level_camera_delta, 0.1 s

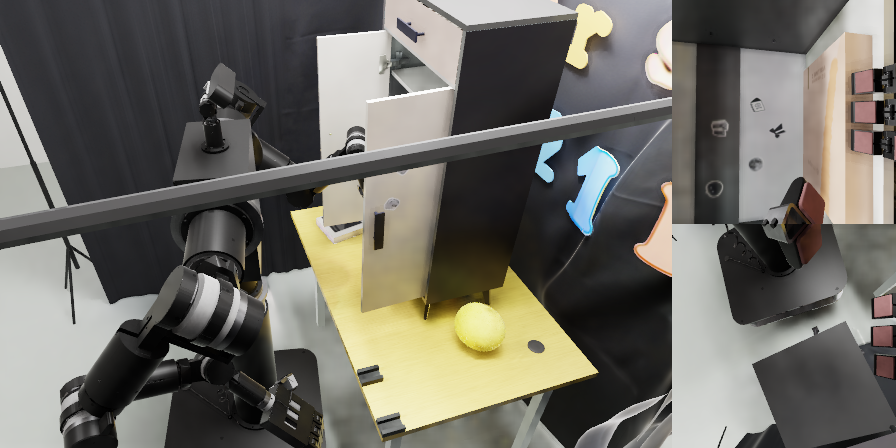R -153 1304 768, 25 65 72, 15 71 -69, 94, tips -32 88 163, 13 187 208, 9 213 185, 11 232 154. L 243 1059 1502, 28 36 89, -68 -58 45, 79, tips -26 -97 158, -7 -179 186, -11 -200 159, -14 -219 131. Base. Camera 1475, 0 62 79, 100 0 0

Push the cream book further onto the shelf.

R500500500t499500500i500500500m500500500r500500500 L501500501500500500499t500500500i500500500m500500500 B500500500
